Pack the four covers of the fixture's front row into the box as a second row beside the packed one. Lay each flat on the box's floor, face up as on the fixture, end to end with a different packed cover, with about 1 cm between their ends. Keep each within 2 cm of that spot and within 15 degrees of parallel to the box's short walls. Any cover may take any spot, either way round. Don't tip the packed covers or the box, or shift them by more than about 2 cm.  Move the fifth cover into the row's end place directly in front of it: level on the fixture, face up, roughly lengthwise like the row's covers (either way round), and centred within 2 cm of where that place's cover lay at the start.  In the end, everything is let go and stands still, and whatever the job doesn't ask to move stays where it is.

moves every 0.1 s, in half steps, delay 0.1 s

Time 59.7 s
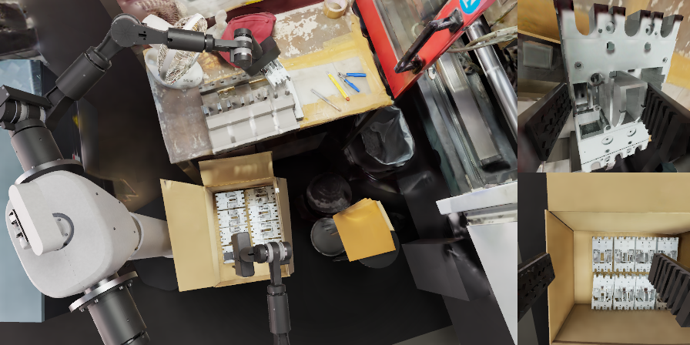C579 R476836239467594497485498599079e520769158 L508815416531594512579467552052e403725398

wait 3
L500484500
L500468500
L501442495
L503422493
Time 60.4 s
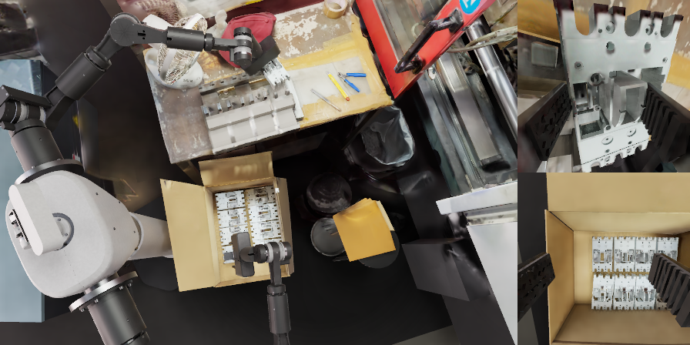C579 R476836239467594497485498599079e520769158 L507810416530595512579468552052e403723397

L513416467502502499490
L518422440502504499490
L521430422504512500490
L523436417508516502490
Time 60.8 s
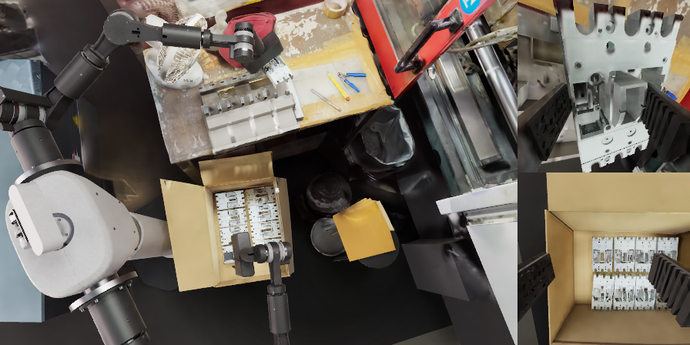C579 R476836239467594497485498599079e520769158 L510795406531594512581467548052e404715391

L522440412509518504490
L524440411508518502490
L522444419507518503490
L520448425507516503490
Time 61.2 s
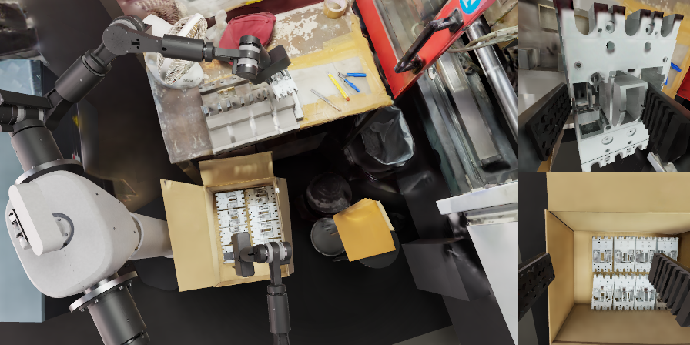C579 R476836239467594497485498599079e520769158 L514783389529595514588468536052e408710382

L513472455504508500490
L507490484
hold
hold
